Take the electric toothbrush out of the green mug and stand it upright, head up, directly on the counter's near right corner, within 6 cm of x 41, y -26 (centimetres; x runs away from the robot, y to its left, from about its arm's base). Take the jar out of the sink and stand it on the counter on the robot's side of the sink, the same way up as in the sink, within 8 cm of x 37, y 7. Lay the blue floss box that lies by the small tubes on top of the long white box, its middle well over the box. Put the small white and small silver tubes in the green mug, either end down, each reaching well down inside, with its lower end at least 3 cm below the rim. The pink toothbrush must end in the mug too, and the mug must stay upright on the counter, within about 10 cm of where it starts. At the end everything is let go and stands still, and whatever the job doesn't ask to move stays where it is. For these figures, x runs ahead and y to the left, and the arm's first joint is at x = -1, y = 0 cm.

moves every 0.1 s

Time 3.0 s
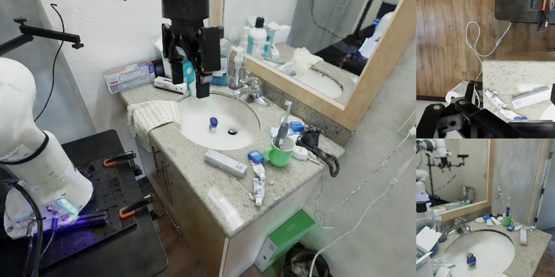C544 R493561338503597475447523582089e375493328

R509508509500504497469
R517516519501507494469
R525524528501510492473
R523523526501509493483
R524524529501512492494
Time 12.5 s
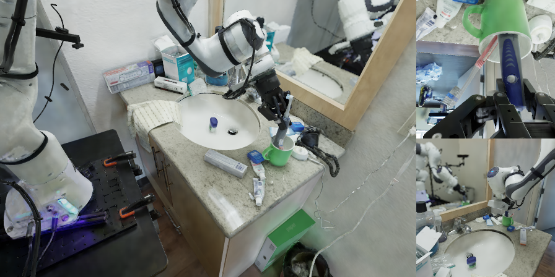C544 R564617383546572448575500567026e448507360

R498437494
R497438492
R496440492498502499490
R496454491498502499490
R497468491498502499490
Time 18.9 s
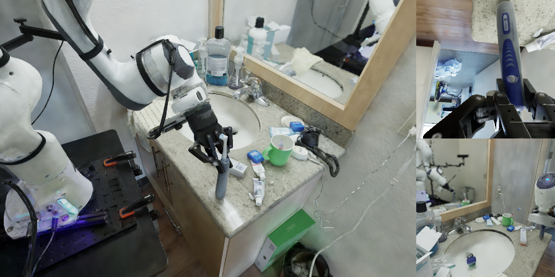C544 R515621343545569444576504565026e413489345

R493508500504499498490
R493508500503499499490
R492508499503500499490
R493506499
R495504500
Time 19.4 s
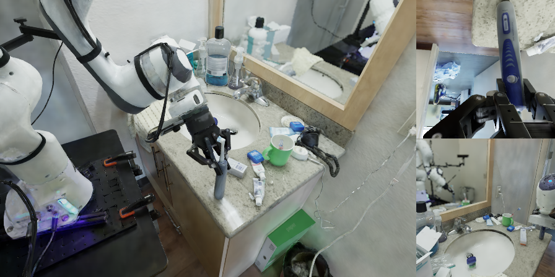C544 R514623343546570445575502566026e413489345

R498501500
hold
R500498501
R500498501
R500498501500499500540
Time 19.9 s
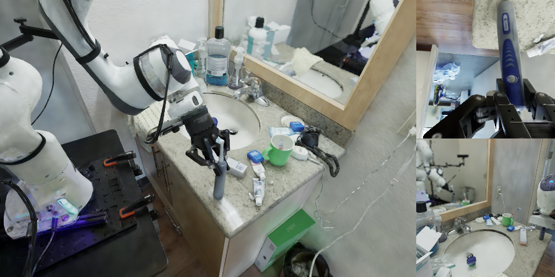C544 R513624343546570446576501566026e413489345

R500498501500499500540
R500498500500500500540
R499498500500500500535
R499499499500500500525
R498500499500500500515
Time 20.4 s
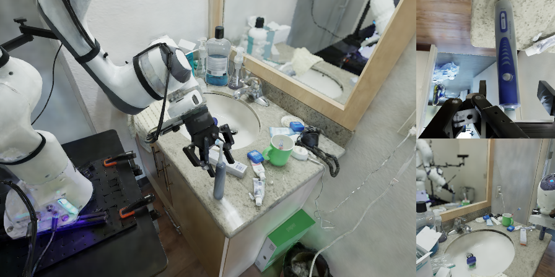C544 R513623343547570446575500566064e413489345

R498501499500500500506
hold
hold
hold
hold
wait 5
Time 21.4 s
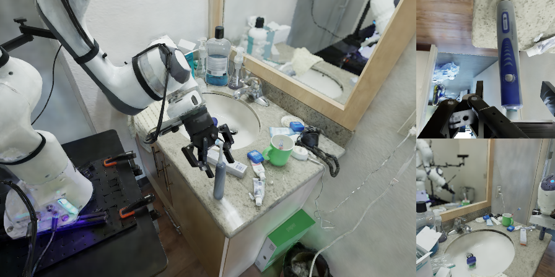C544 R513623343547570446575500566070e412489345

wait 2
R496494505
R492488510
R486480518
R481474524
R482480533499501503500
R486487538499501504500
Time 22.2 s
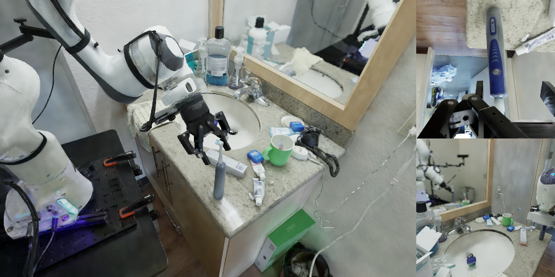C544 R510618351548571449575497566070e406488345

R494499541501503506492
R502509542503504509492
R510515542503505510494
R519521542505506512500
R524526542506506513500
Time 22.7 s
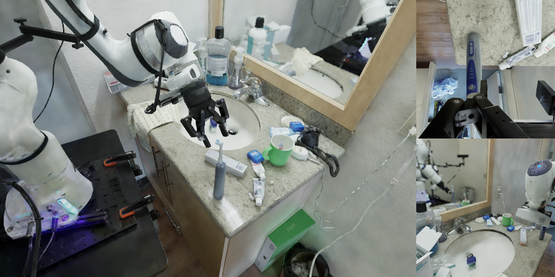C544 R511618366542577453578495562062e410489347

R527530543508507514500
R522526533505505512500
R525527532507504512500
R529528533509504512500
R534530535512505513500
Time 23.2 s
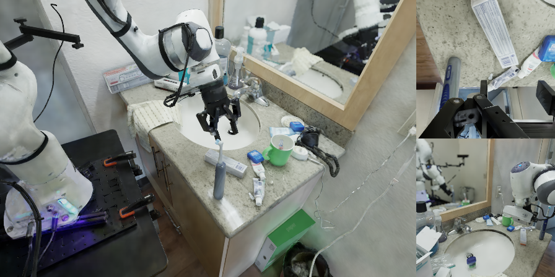C544 R519624376531586459582497557062e423493352

R529525527509504511500
R534528522509503510500
R537530519509503510500
R539531519510503510500
R534528517508503509500
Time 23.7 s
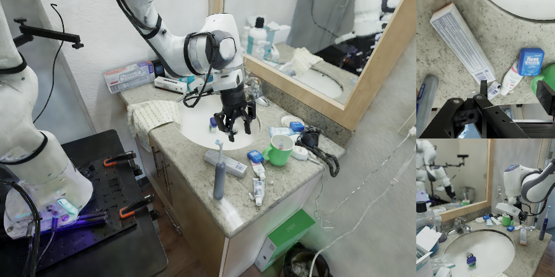C544 R529630382523591466585498552062e435497354

R530529513506501507500
R524529511504500506500
R520528509503500505500
R516525508503500505500
R514522507503499505500
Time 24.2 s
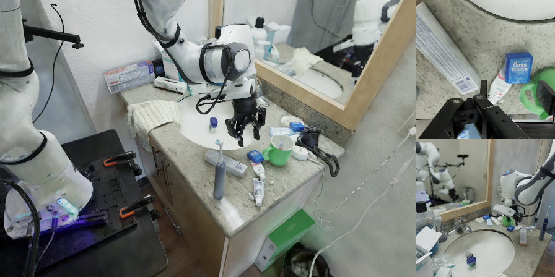C544 R538637383520593469586498551062e444503356

R513520506502499504500
R511518506502499504500
R510517506502499504500
R510517506502499504500
R510516506502499504500
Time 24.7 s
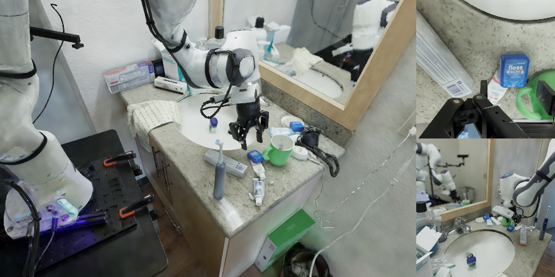C544 R541641383520593469586498551062e447506357

R508514506502499504500
R506512506502499504500
R504511506502499504500
R503510506502499503500
R502509506502499503500
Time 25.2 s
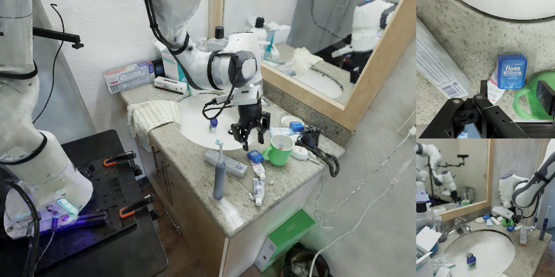C544 R542642383520593469586499551062e449507357

R502509506502499504500
R502508505502500503500
R502506504
R501504503
R500501502
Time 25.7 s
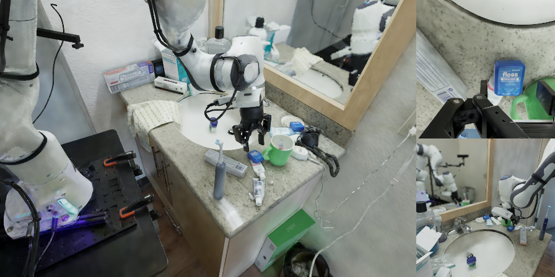C544 R543644384517594471586500551062e451509357

R499499502
R498498501
R498498500
R498498499
R498498498
R498498498
R498498499
R498498499
R498498499
R498498499
R498498499
R498498499
R498498499
R498498499
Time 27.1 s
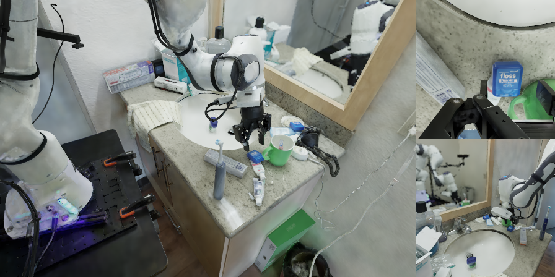C544 R543644384517594472586500551062e451509357

R498499498
R498500498
R498500499
hold
hold
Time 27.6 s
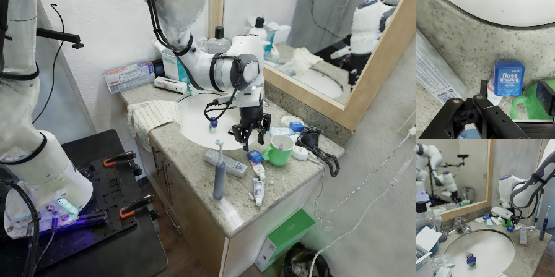C544 R542644384517594471586500551062e451508357

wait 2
R502507498499499500500
R504513497
R505518497
R508520497
R510521497500498500500
R511518499
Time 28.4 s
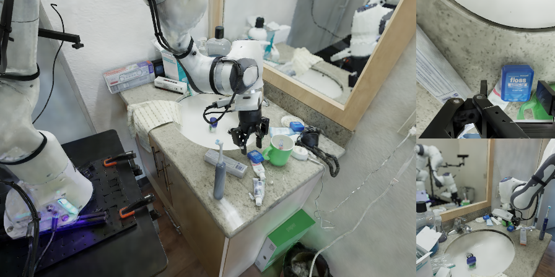C544 R541647383515594471586502551062e452509357

R513517500500497498500
R514517500500497498500
R515517500500497497500
R515518500500497497500
R515516501501497497500
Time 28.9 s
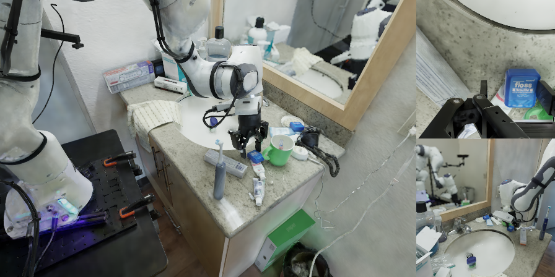C544 R541650381514594470586503551062e453510357

R515513502501498497500
R514511503500498497500
R513511503500498498500
R513511503500498498500
R513511503500498498500
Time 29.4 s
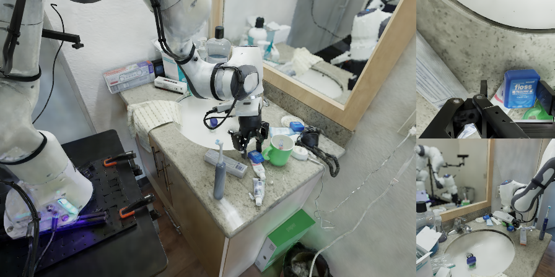C544 R542651381515594471586502552062e454511358

R511510502
R509508502
R506503502
R503499502
R500496502
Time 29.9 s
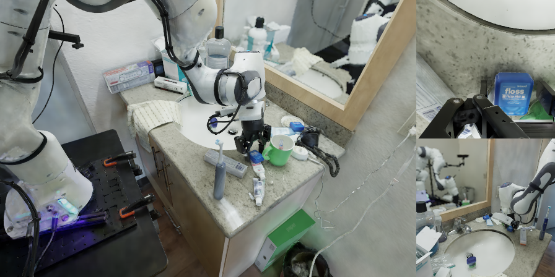C544 R545654382517594471585501553062e456514358

R498496501
R497497499
R497497498
R497497497
R497497498
R497497498
R497497499
R497497498
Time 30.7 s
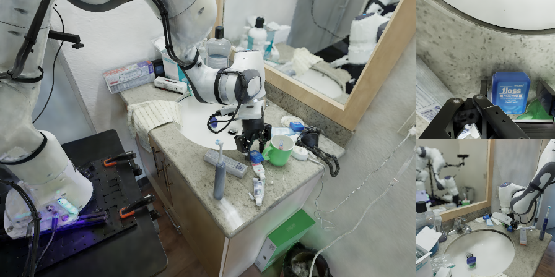C544 R545653382517594471585501553062e456514359

R497498498
R497499498
R497499499
R498500499
hold
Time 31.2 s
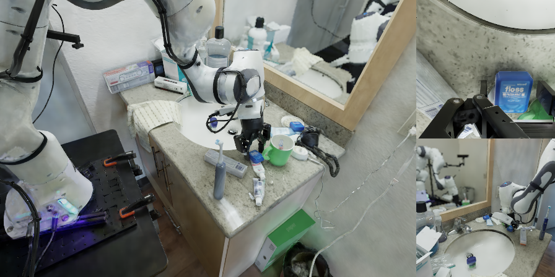C544 R544653382517594471585501553062e456513358

hold
hold
hold
R501500500500500500460
R501500500500500500460
R501500500500500500460
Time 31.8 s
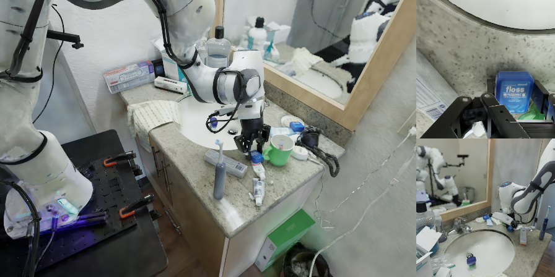C544 R544653382517594471585501553044e456513358

R501500500500500500460
R501500500500500500460
R501500500500500500460
R501500500500500500460
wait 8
R497495505
R493489510
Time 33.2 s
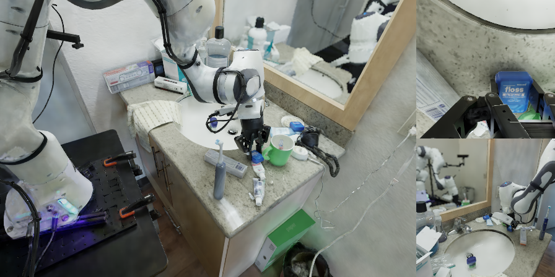C544 R544653382517594471585501553040e455513358

R496487520501498501490
R498487529501496502490
R485480521503491504490
R473474509504488506490
R461473493505485507490
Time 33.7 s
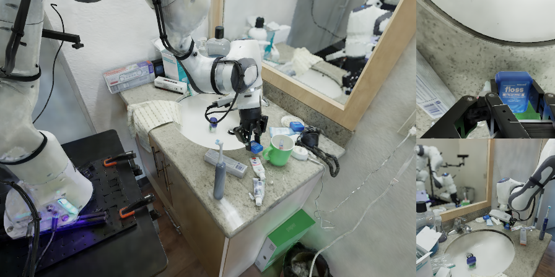C544 R542647389518595474580501559040e452510358

R454472481505483507490
R454475477506484506490
R452480475507483505490
R452485477507484505490
R454489479506485504490
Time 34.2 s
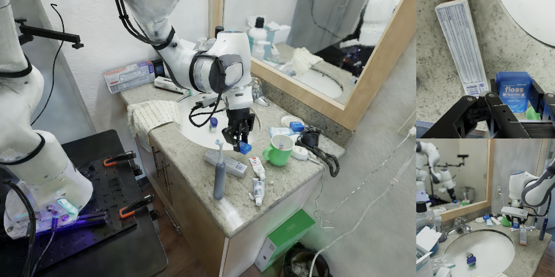C544 R529639380516597481568503573040e441500351

R462492484505488503490
R470500489504490502490
R477507494504492501490
R482512497504494501490
R487513498504495501490
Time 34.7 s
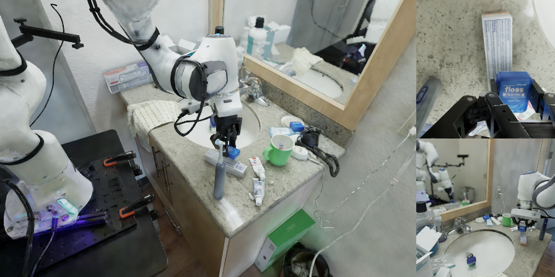C544 R520640375515598484561504579040e434496349

R491511498503495500490
R494510497503495500490
R495510497503496500490
R495511497502496500490
R496512497502495500490
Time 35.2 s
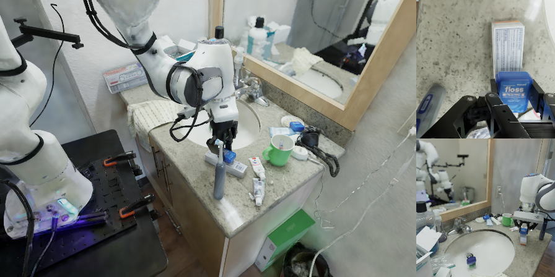C544 R517643374515598485559503581040e435496348

R497510498502496500490
R499509500502496499490
R501507501502497499490
R501507501502497499490
R501506502502498500490
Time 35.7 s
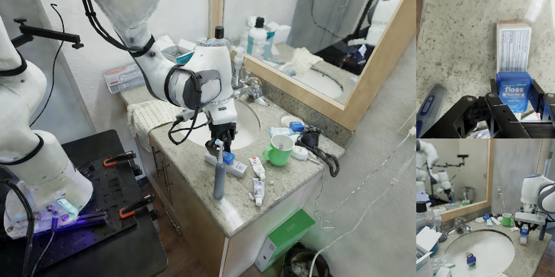C544 R517644373515598486558503582040e435497348

R501506502502498500490
R501506501
R501505500
R501503500
hold
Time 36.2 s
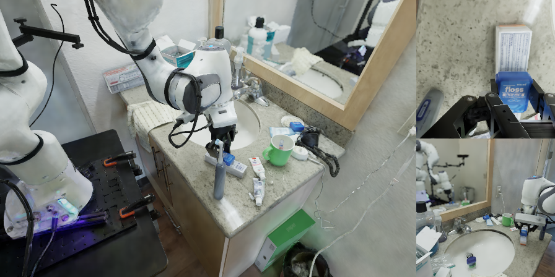C544 R517646374515598488556502583040e436497348

hold
R501498500
R501498500
R501498500
R501498500
hold
R501498500
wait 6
R499499500500500500525
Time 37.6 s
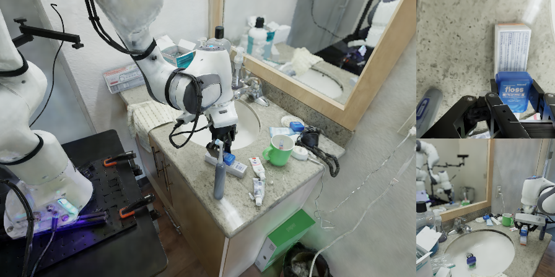C544 R517645374516598488556502583040e436497348

R499499500500500500525
R499499500500500500525
R499499500500500500517
R499500500500500500507
hold
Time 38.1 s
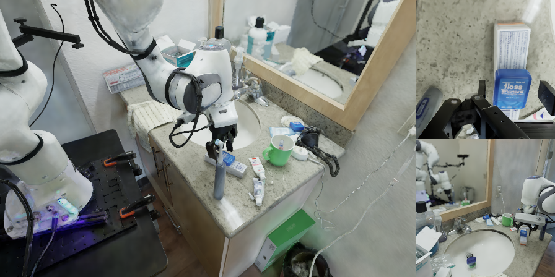C544 R517645374516598488556501583065e436497348

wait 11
R499483501
R497466502
R506448503504505502500
R514435504507509504500
R525431503511513506477
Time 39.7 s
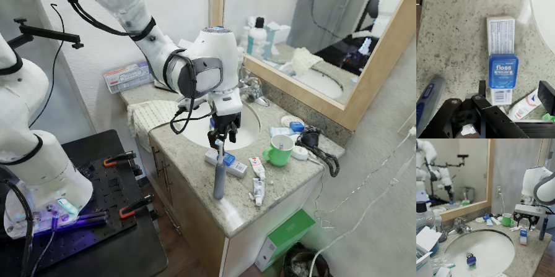C544 R519632375514599491560499580063e428494347

R535432503514516508477
R540440501516518509481
R543447500518518510492
R542456495519518510500
R541461490519519510500
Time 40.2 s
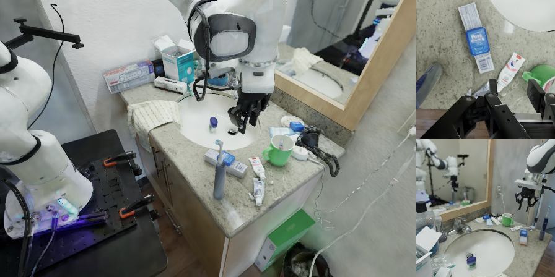C544 R532609371505600507577492563042e423492345

R538471482519518510500
R535479477519518510500
R528489483515513508500
R522498478515513507500
R517504475516514507500
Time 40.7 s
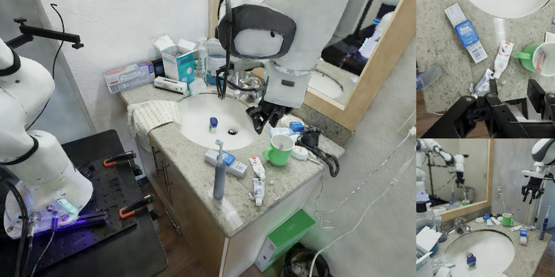C544 R540601360500597524589489543042e427493341

R513505480514512506500
R510511475515513506500
R507517474516514507500
R506516480514512506500
R504523479515513506500
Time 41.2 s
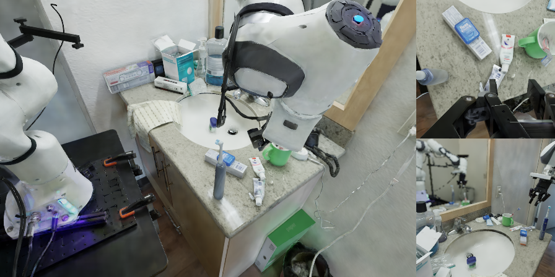C544 R540605349499592538596490526042e431495336

R503527479516514505500
R503525484514512505500
R500532483514512505500
R499537484514513505500
R499536487514513504500
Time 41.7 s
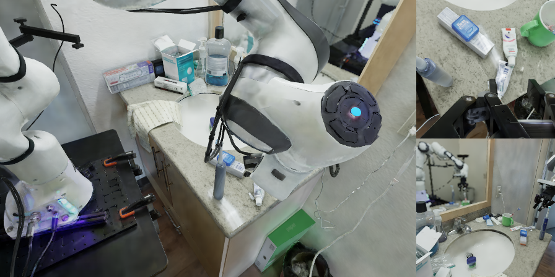C544 R538615340501586552599493509042e436498332

R501541489514513504500
R503545492513513504500
R505547494513513504500
R506538496510510502500
R509535499507508501500
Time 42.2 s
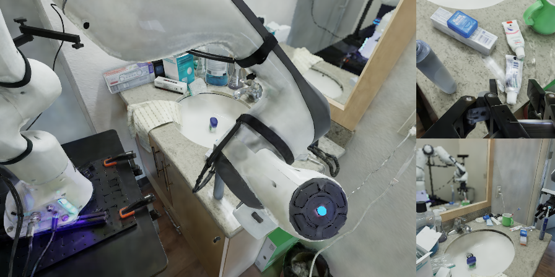C544 R535629337504577563600498495042e443503326

R512530501505507501500
R514527503504507500500
R515525503504506500500
R515523503504505500500
R515520502503505500500
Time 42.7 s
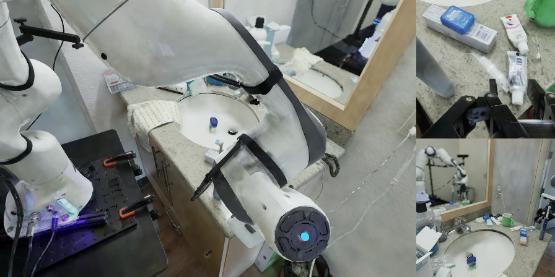C544 R535636338506575566600500490042e447506324

R515519501503505499500
R515517501502504499500
R515517501502504499500
R515517501502504499500
R515514501502504499500
